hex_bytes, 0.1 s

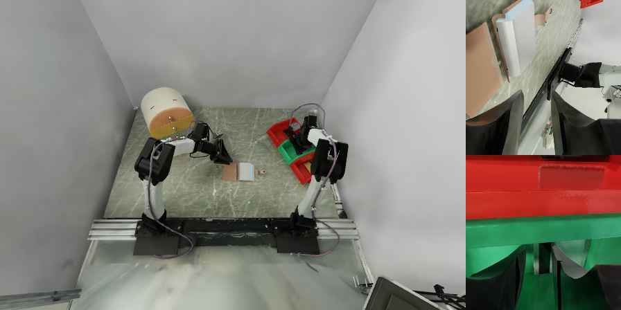R 401 933 605, 1 93 36, 88 -19 44, 27. L 8 871 500, 90 44 -3, 44 -90 0, 24. Camera 956, 3 85 52, 100 -3 0

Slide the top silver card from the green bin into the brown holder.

8027E27FC8037FD7F1B38800800800800800800B93
